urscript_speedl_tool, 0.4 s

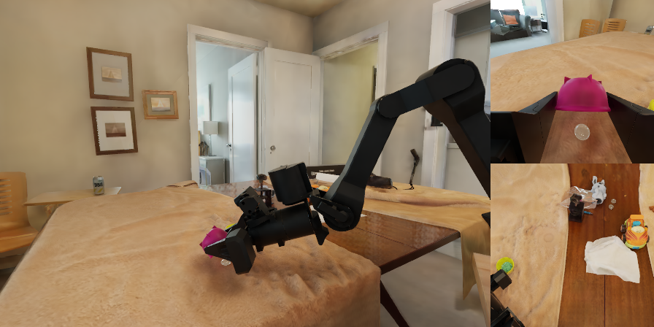R -61 206 471, -92 32 21, 22 0 97, 56. Camera 257, 0 10 99, 100 1 0

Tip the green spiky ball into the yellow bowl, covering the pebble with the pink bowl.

speedl(in_tool([-0.026, 0.007, 0.010, 0.00, 0.00, 0.00]), a=5)
rq_move(98)
